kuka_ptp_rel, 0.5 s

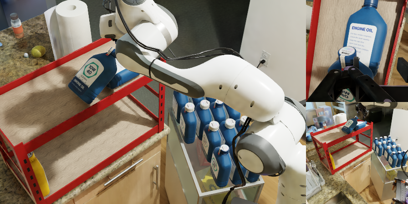R joints -17 11 -5 -73 -13 105 -91, 627 -303 496, 25 -36 -90, -89 29 -36, 64. Camera 198 617 1315, 24 -65 -72, -94 -35 0

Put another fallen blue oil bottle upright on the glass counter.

PTP_REL {A1 1.17, A2 2.98, A3 0.04, A4 4.79, A5 -2.37, A6 -0.61, A7 -0.98}
GRIP(63.1)
